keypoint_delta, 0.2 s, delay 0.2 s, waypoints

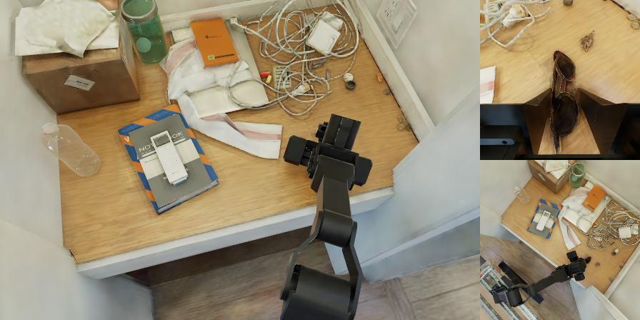R 207 761 366, 19 81 55, 94 1 -34, 40. Camera 775, 0 91 42, 100 0 0

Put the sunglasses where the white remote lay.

R491501472494501498488501509
